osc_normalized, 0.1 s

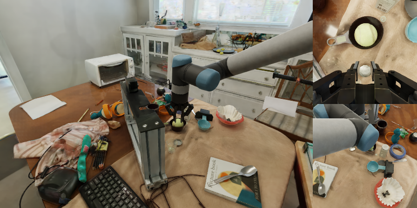R 690 73 115, 1 -3 -100, -74 -67 1, 22. Camera 295 576 579, 63 -58 -51, -68 -73 -2

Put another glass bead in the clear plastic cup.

[0.024, -0.104, 0.015, -0.007, -0.008, -0.115, 0.47]
